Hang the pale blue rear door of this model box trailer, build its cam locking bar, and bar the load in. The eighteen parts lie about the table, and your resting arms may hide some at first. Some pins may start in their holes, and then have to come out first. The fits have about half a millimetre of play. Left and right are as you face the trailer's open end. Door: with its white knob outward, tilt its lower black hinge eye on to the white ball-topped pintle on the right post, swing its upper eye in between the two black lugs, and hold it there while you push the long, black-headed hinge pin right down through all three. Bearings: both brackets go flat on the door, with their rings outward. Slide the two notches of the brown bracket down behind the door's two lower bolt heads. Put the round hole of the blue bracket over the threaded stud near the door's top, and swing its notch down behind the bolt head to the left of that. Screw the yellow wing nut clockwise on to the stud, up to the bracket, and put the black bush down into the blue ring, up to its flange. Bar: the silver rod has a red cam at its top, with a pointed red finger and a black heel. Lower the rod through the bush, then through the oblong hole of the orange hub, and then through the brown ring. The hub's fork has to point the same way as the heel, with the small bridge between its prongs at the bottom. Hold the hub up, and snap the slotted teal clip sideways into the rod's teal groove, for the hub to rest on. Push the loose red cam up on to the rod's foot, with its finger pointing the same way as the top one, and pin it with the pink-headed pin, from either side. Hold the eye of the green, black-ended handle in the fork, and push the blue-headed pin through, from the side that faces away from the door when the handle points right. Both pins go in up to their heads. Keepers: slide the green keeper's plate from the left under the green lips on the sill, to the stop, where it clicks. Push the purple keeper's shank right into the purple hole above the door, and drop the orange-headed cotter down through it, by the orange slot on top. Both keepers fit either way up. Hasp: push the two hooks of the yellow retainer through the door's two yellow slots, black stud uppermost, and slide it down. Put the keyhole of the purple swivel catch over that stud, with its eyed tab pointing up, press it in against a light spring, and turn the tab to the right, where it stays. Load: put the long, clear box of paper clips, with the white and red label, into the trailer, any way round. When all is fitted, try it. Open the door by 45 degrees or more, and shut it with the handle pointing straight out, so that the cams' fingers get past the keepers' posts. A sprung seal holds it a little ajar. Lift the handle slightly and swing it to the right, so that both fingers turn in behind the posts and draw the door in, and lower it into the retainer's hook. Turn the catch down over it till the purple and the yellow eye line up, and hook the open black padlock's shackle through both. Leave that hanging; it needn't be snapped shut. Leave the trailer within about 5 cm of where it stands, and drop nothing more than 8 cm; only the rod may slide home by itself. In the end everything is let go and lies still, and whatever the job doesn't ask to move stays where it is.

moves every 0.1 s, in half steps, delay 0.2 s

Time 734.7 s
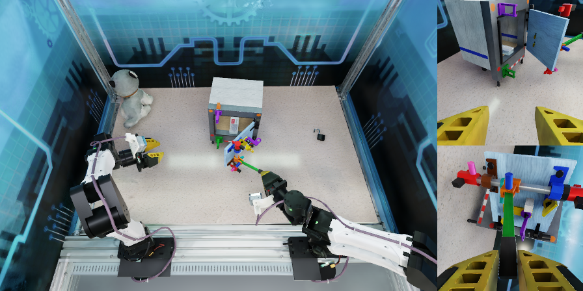C559 R535704344455523586479403515013 L445698365588521542543500410040

hold
R494500500500504502490
R488500499498506502490
R482496499498510504490
R482498499498512504490
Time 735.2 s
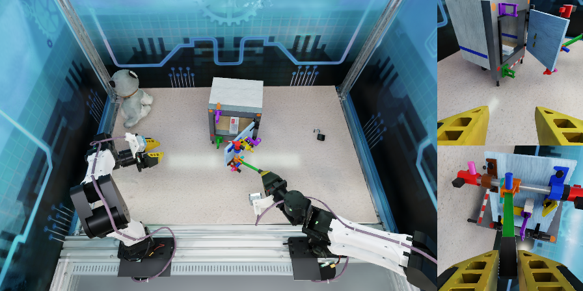C559 R535704344456523587478404515013 L445698365588521542543498410040

R480498499500512506490
R482500499500514506490
R480500499500514506490
R478500499500516506490
R476500499502518508490
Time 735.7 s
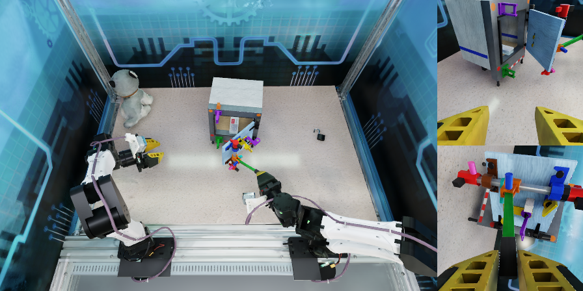C559 R532704344463524590479404517013 L445698365588521542543499410040

R476500499502518508490
R474502500500520508490
R474506500500520506490
R470506502500522506490
R470504504500522504490
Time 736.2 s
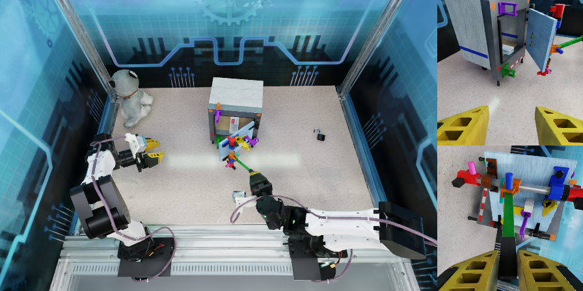C559 R526704344474523594481403518013 L445698365588522542543499410040

R470504506498522504490
R470504506498522504490
R472504506498522504490
R472506506500520504490
R474506506500518504490
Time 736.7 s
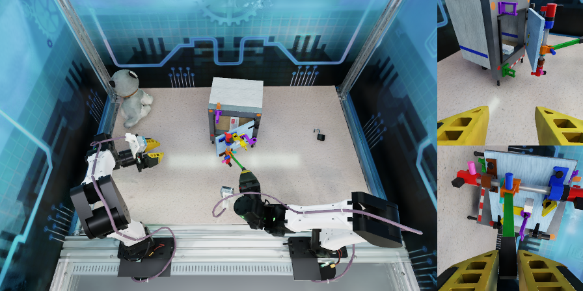C559 R520704346488522597484403520013 L445699365588522542543499410040

R476506505500518504490
R478504507500518504490
R481504509500518504490
R483506509500518504490
R485506509500518504490
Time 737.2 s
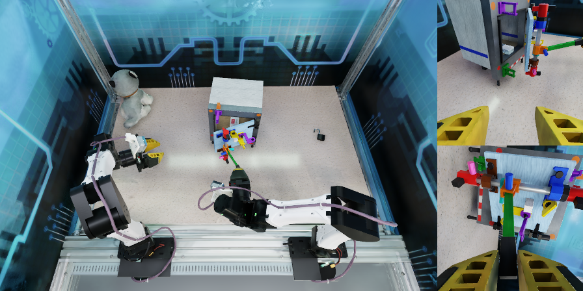C559 R514704348500522598487403522013 L445699365588522542543499410040

R483506511500516504490
R483506513500516504490
R481506519500518504490
R479504523502518504490
R480506525502518502490
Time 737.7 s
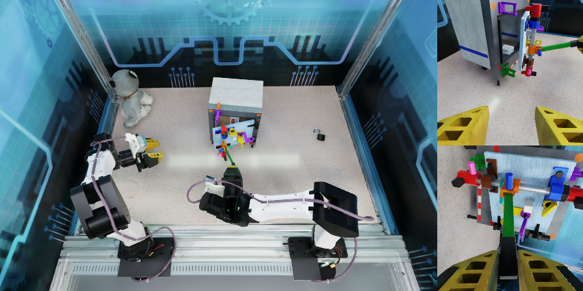C559 R510704351511523597490403524013 L445699365588522542543499410040

R483506525502518502490
R489506517502514502490
R493506514502512502490
R495506512504510500490
R493506516504512500490
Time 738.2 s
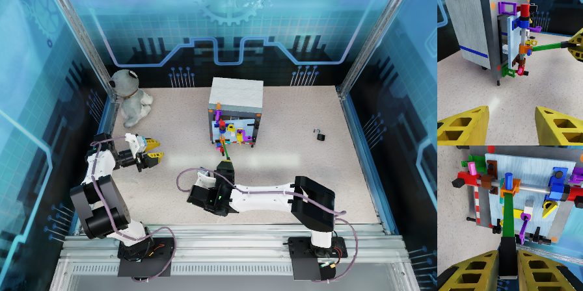C559 R506704355520524595494403525013 L445699365588522542543499410040

R495506514504510500490
R495506514504510498490
R497506514504508498490
R495506518504510498490
R497506516504508498490
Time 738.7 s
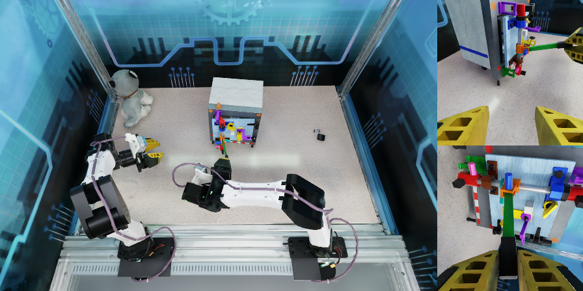C559 R504704358525524594495404526013 L445699365588522542543499410040

R499506512506506498490
R502506506506504498490
R502506504506502498490
R500506504506502498490
R500506506504502496490
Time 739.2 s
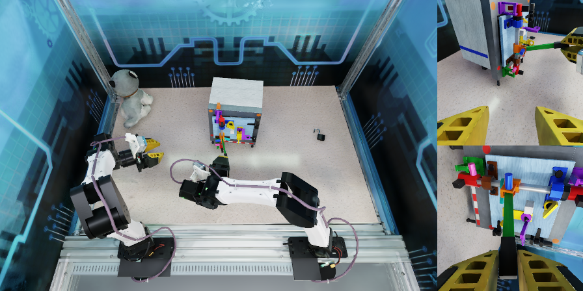C559 R503704359527525593497404526014 L445699365588522542543499410040

R502504506504502496490
R502504504
R502502504
R502502502
hold
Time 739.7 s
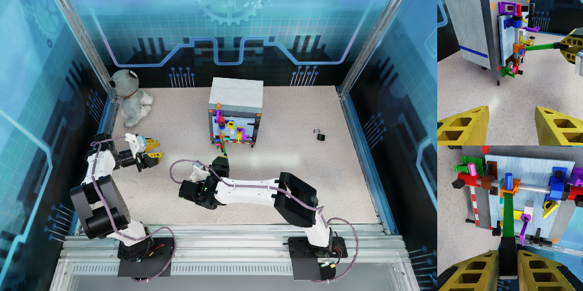C559 R503704360527523593497403525014 L445699365588522542543499410040

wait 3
R506500500500498498490
R508500502500494498490
R512500501500492498490
R514498499498488500490
R512496499494488502490
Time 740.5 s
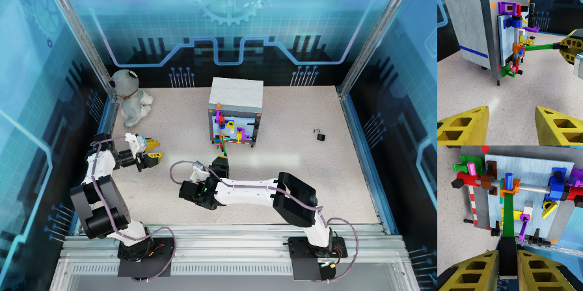C559 R503705360527520594495403522013 L445699365588522542543499410040

R512496501494486502490
R510496503494486504490
R512496503492486504490
R510496505492484504490
R510496507492484502490
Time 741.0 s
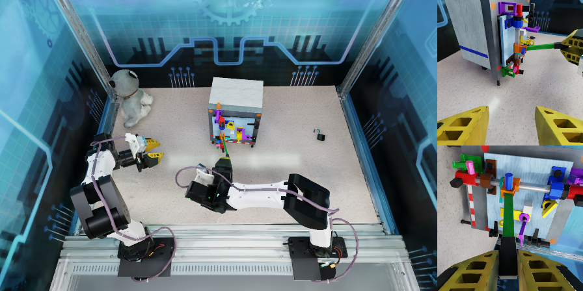C559 R505705359522519596492402521013 L445699365588522542543499410040

R512496505492482502490
R512496507492482502490
R512496507494480502490
R512496507494480502490
R514496507494478500490
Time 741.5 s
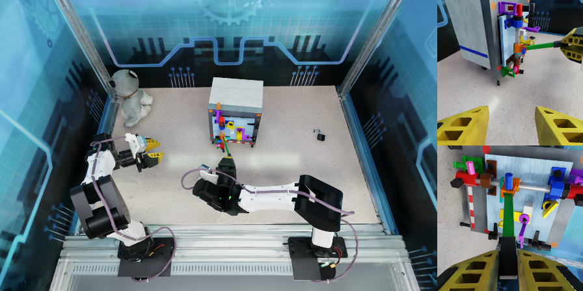C559 R508705360515520597492403521013 L445699365588522542543499410040

R514496507494478500490
R514496507494476500490
R514498507496476500490
R516498507496474500490
R517498509496474498490
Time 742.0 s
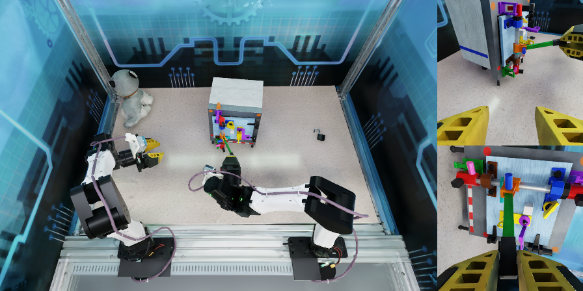C559 R510705361507521597491403522013 L445699365588522542543499410040

R517498509498472498490
R517498509498472498490
R517498509498472498490
R517498509498472498490
R517498509498470498490
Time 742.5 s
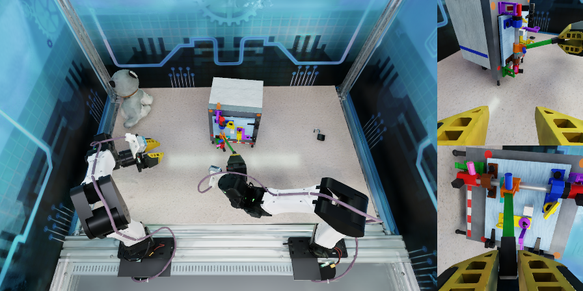C559 R513705362496522597489403522013 L445699365588522542543499410040

R516498507500470498490
R516500507500470496490
R516500507502470496490
R516500507502470496490
R516500505502468496490
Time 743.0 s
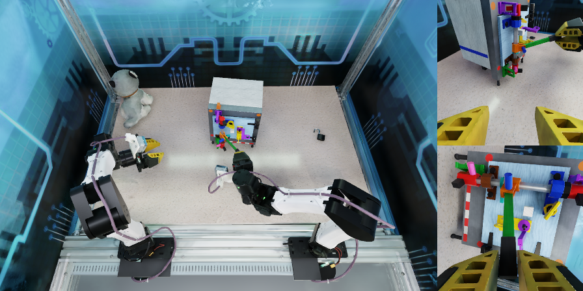C559 R516704365484523596487403521013 L445699365588522542543499410040

R514498505502470496490
R514500503502470496490
R514500503502470498490
R514500503502470498490
R512500503502470498490
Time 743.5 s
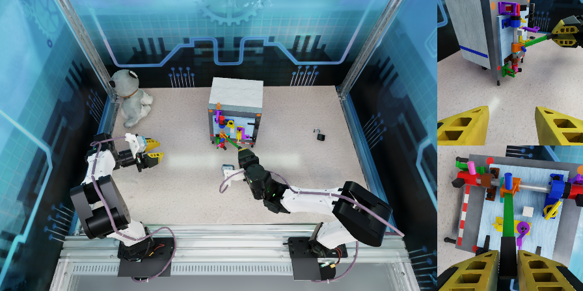C559 R519704368471524593483403520013 L445699365588522542543499410040

R512500503502472496490
R510500503504472496490
R510500503504472498490
R510502503504472498490
R510502503504472498490
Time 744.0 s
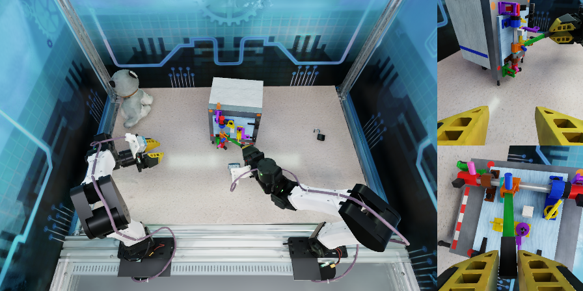C559 R521704370460525588481404518013 L445699365588522542543499410040

R506502498504478498490
R504502494504484498490
R501502490504488498490
R501502490504490498490
R501502490504492498490
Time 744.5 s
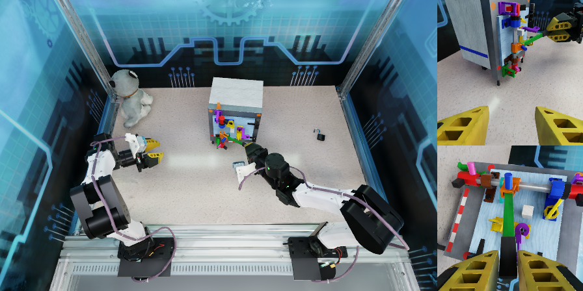C559 R522704372453525585480404517013 L445699365588522542543499410040

R501502490504492498490
R501502490504492498490
R501502490504492498490
R501502490504492498490
R501502490504492498490
R501502490504492498490
R501502490504492498490
R501502490504492498490
R501502490504492498490
R501502490504492498490
R501502490504492498490
R501502490504492498490
R501502490504492500490
R501502490502494500490
R500500492
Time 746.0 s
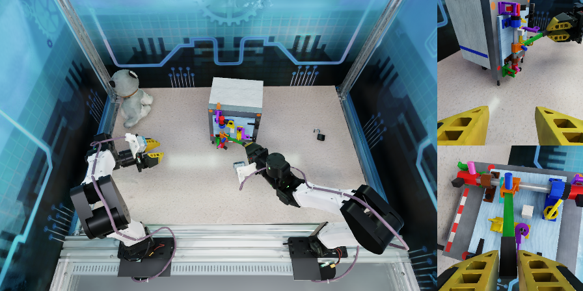C559 R523704372452524584479404516013 L445699365588522542543499410040

R500500494
R498500496
hold
hold
hold
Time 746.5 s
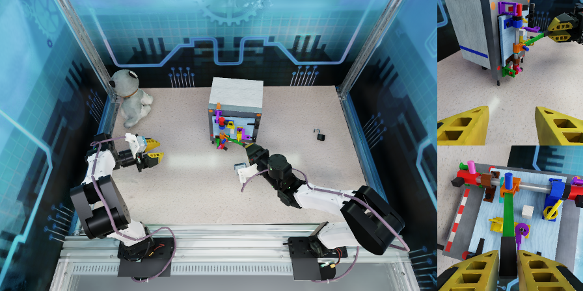C559 R523704371451524584478403514013 L445699365588522542543499410040

R502500502500496500490
R504500504500494500490
R504500508500492500490
R506500508500490500490
R506500508502490500490
R505500510502488500490
R505500510502490500490
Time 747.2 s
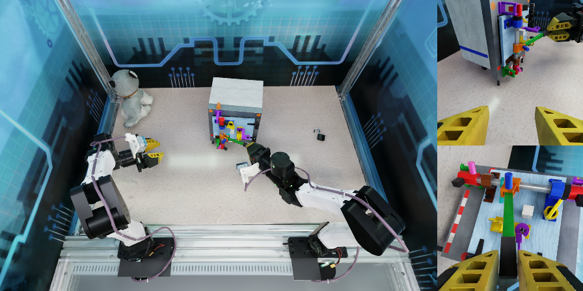C559 R524704372447524581478403514013 L445699365588522542543499410040

R505500510502490500490
R505500512502490500490
R505500514502490498490
R503500516502490500490
R503502518502490500490
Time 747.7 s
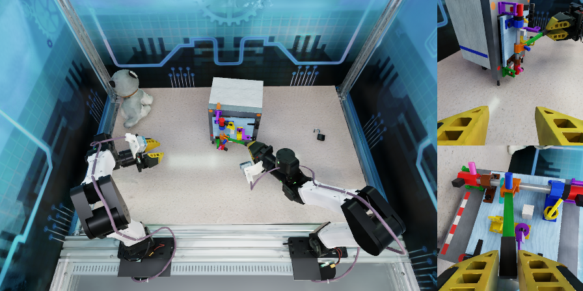C559 R525704373441524577477403512013 L445699365588522542543499410040

R501500518502490500490
R503500518502488498490
R503500518502488498490
R501500520502488498490
R501500518502488498490
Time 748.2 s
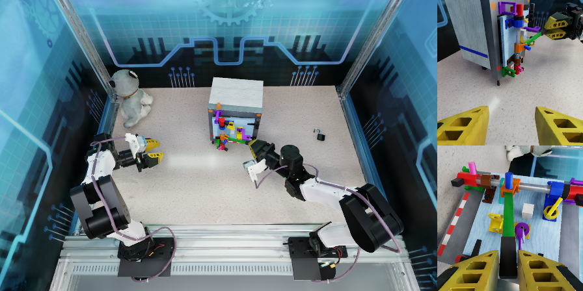C559 R526704375435523572477403510013 L445699365588522542543499410040

R501500518502486498490
R501500518500486498490
R501502520500486498490
R501502520500486498490
R501500520500486498490
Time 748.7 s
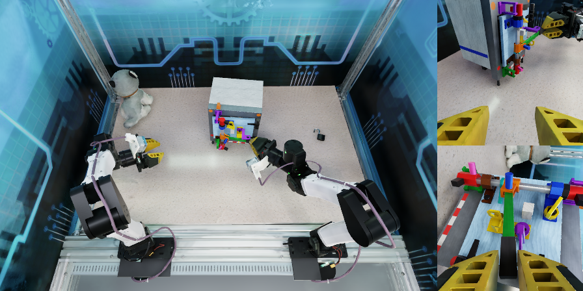C559 R527704377430523567477403508013 L445699365588522542543499410040

R501500520500484498490
R501500520500484498490
R501500520500484498490
R501500520500484498490
R501502520500484498490
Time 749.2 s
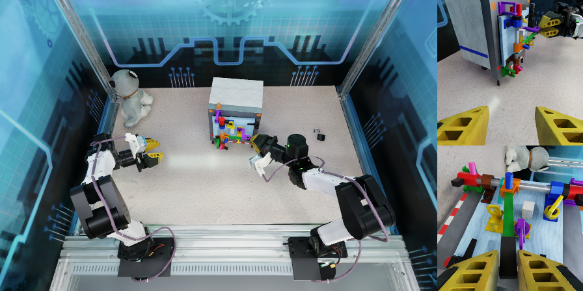C559 R527704379425523562476403507013 L445699365588522542543499410040

R501500520502482498490
R501502520500482498490
R499502520500482500490
R499502520500482500490
R499502520500482500490
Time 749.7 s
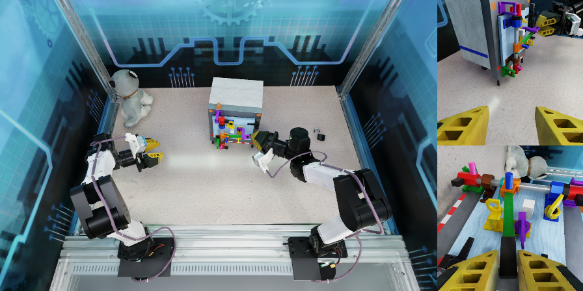C559 R528704382420523555475403504013 L445699365588522542543499410040

R499500514500486498490
R499500510500490498490
R498502506
R498502506
R498502506
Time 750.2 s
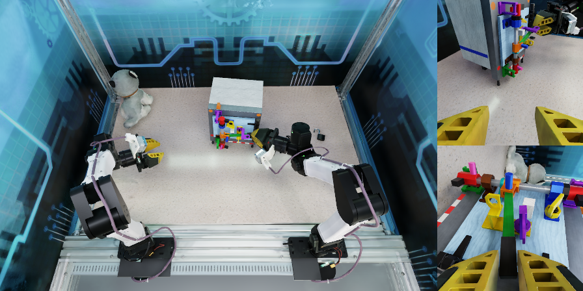C559 R528704384417523550475403503013 L445699365588522542543499410040

R498502506
R498502504
R498502502
hold
hold
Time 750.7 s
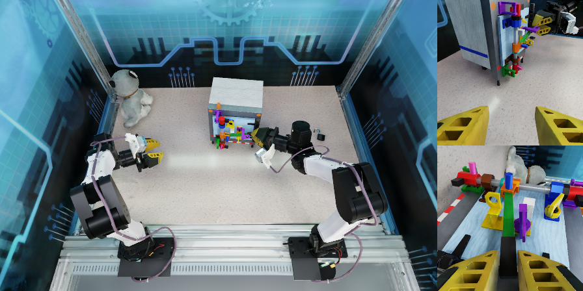C559 R528704385416523548474403502013 L445699365588522542543499410040

hold
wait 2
R500508500500500508490
R500514502501500516490
R502520502501500522490
R504520500502502526490
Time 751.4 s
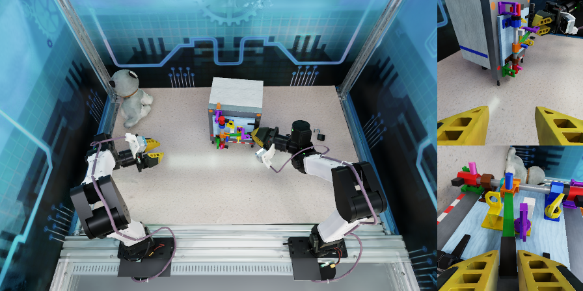C559 R528705385414521547476403501013 L445699365588522542543499410040

R504516498497504520490
R502516498495506520490
R504518498495506520490
R504516498495506518490
R504516498495508520490
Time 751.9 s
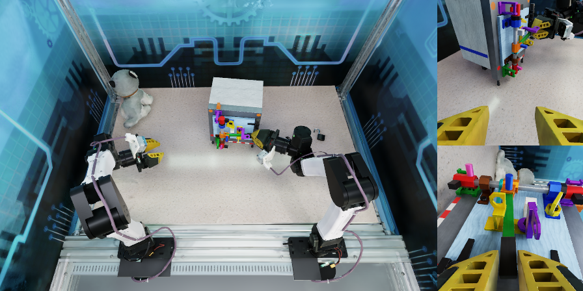C559 R528707386412510546487401498013 L445699365588522542543499410040

R504518496495510520490
R506516496497510518490
R506512498495510514490
R506508498494510508490
R506506498494510506490
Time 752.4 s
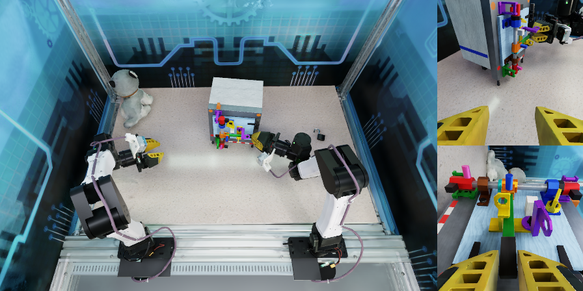C559 R528709386411502546496400497013 L445699365588522542543499410040

R506504500494510504490
R506504500494510504490
R506504500496508504490
R504502502498506502490
R504502502
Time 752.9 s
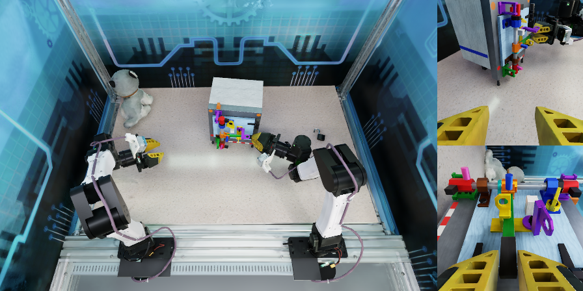C559 R529710385412500547499400499013 L445699365588522542543499410040

R502502504
R502502504
R502502504
R502502504
R502502504
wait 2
R502500500500500500514
R502500498500500500509
R502500498500500500507
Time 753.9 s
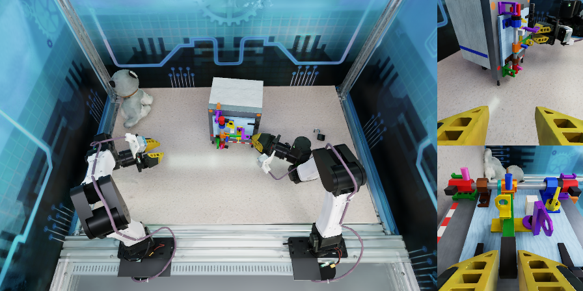C559 R529710385412500548499400499014 L445699365588522542543499410040

R498494496
R498492498
R498492498
R500492498
R498492498
R498492498
R498492498
R500492498
R500492498
R498492498
R498492498
R498492498
R500492500
R500492500
R506494496
R514494493
R517494489
R523494485
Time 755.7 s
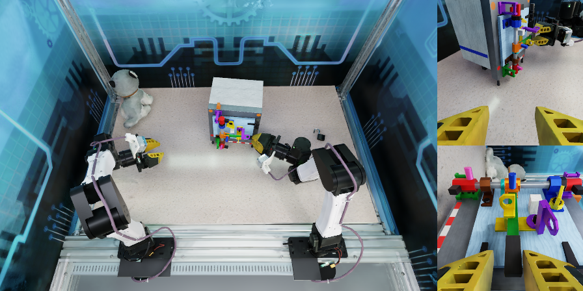C559 R529711384413501549499400500022 L445699365588522542543499410040

R533494480
R537494478
R533494480
R527492480
R521486481506494502500
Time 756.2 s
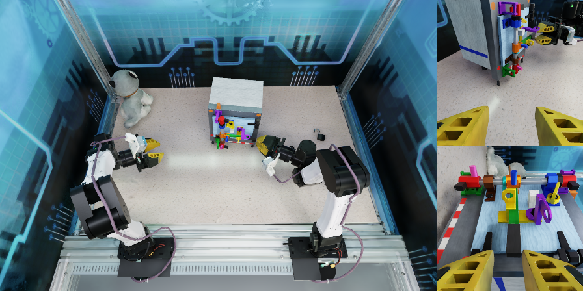C559 R535712382414502550499400502022 L445699365588522542543499410040

R519484481506494502500
R517484483506496502500
R515486483506496500500
R515486483506496500500
R517488485506496500500
